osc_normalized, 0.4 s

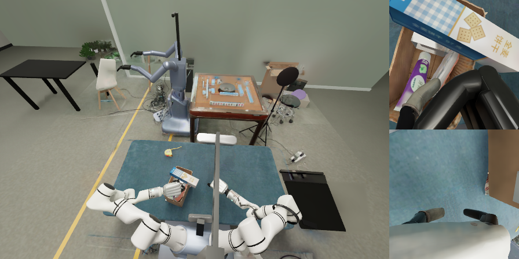R 324 -87 165, 14 28 -95, 38 87 32, 33, tips -6 97 117, -26 126 142, -27 78 76, -41 81 68, -55 74 64. L 287 149 240, 41 -23 -88, -1 -97 25, 34, tips 7 91 121, 32 120 145, 26 76 79, 40 79 71, 54 82 57. Camera -103 23 1252, 67 4 -74, 7 -100 1

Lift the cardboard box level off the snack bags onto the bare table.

[-0.033, 0.240, 0.038, 0.030, -0.015, 0.061, 0.28, 0.000, 0.000, 0.000, 0.000, 0.000, 0.000, 0.000, 0.000, 0.000, 0.000, 0.000, 0.000, 0.000, 0.000, 0.000, 0.056, 0.446, -0.004, 0.000, -0.011, 0.018, 0.24, 0.000, 0.000, 0.000, 0.000, 0.000, 0.000, 0.000, 0.000, 0.000, 0.000, 0.000, 0.000, 0.000, 0.000, 0.000]
